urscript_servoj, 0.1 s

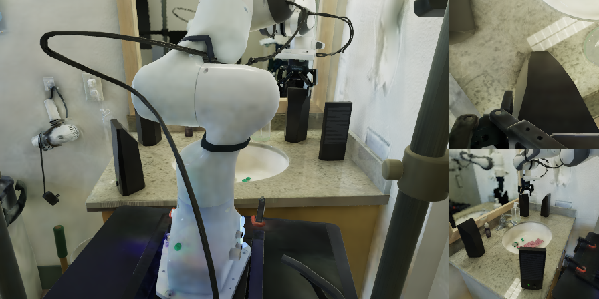R joints -4 51 -19 -60 14 107 -3, 735 -200 192, -4 0 -100, 32 95 -1, 87. Camera -564 -122 526, 90 14 -40, 15 -99 0
servoj([-0.0742, 0.8872, -0.3231, -1.0514, 0.2461, 1.8708, -0.0588])
rq_move(1)

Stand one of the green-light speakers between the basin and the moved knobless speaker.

servoj([-0.0752, 0.8867, -0.3190, -1.0845, 0.2588, 1.9247, -0.0678])
rq_move(0)
